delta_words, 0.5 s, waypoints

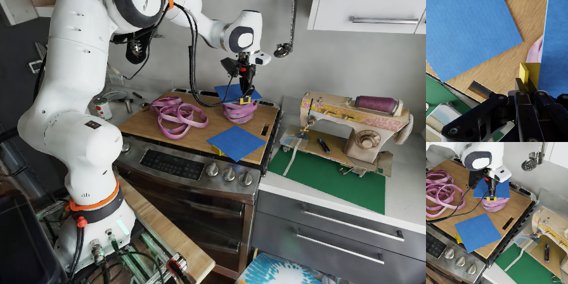R 141 429 920, 1 100 2, -22 -2 98, 5. Camera 646, -1 59 81, 100 2 0

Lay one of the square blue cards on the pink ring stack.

R left 1 up 2 away 18 tipnear 1 cw 4 close 5
